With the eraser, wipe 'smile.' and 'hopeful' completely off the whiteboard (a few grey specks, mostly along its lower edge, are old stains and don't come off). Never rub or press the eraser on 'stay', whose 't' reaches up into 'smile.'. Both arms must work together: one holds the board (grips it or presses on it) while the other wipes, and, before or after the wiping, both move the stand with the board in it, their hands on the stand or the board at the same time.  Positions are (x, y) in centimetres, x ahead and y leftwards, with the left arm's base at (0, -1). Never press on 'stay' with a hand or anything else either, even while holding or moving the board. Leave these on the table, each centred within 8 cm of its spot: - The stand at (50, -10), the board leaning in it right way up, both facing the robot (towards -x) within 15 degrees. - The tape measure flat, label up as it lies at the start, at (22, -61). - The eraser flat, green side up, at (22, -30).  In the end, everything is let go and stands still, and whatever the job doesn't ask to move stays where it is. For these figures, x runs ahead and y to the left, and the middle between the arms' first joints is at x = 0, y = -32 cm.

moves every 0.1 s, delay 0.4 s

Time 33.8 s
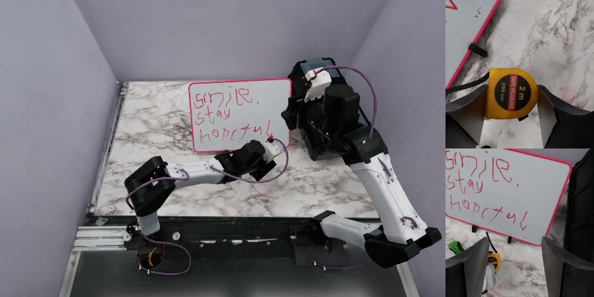C560 R554652366469540586594499534060 L540719351567558545552507415058

L541485498502503493490
L551484497502504492490
L541484497501503493490
L541486494501504493490
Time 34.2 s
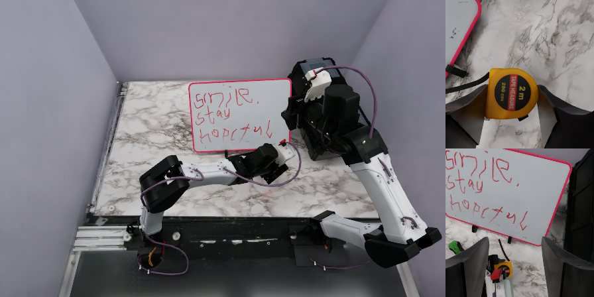C560 R554652366469540586594499534060 L551720349570557542548506412058

L542486495501504493490
L549486495501505493490
L550496494500505494490
L546505493499505495490
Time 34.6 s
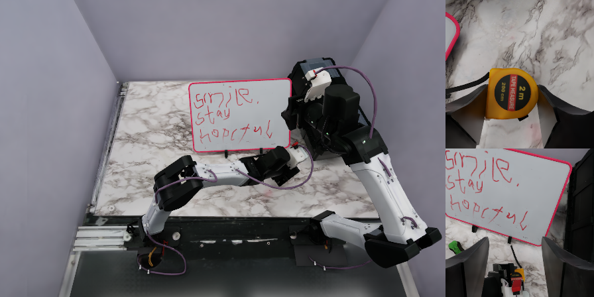C560 R554652366469540586594499534060 L562722347573556539545504411058

L531503495499504497490
L522507499500502497490
L517504502500501496490
L518501504501501495490
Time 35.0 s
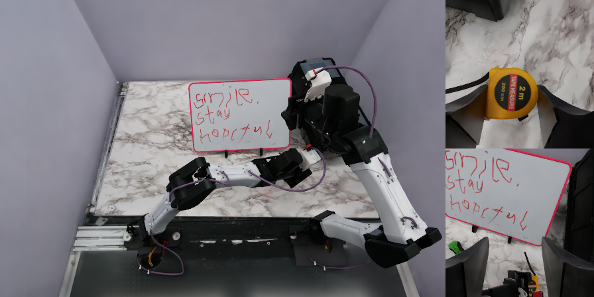C560 R554652366469540586594499534060 L575724345576553537541503409058

L518494504502501494490
L518491504502501493490
L518487504502501492490
L519485505502501492490
